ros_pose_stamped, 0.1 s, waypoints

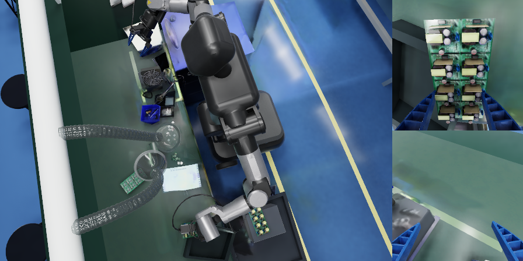R 346 -513 179, 70 39 -59, 50 -87 1, 102. L 262 604 86, 16 20 -97, -11 -97 -22, 62. Camera 217 368 1385, -7 -23 -97, -96 28 0
right_pose: {position: {x: 0.3460, y: -0.5135, z: 0.1791}, orientation: {x: -0.862, y: -0.232, z: -0.437, w: 0.109}}
right_gripper: {position: 0.1022}
left_pose: {position: {x: 0.2624, y: 0.6040, z: 0.0861}, orientation: {x: -0.990, y: 0.065, z: -0.072, w: 0.105}}
left_gripper: {position: 0.0619}

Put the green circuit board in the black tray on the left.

left_pose: {position: {x: 0.2470, y: 0.6861, z: 0.0917}, orientation: {x: -0.970, y: 0.146, z: -0.065, w: 0.181}}
left_gripper: {position: 0.0214}
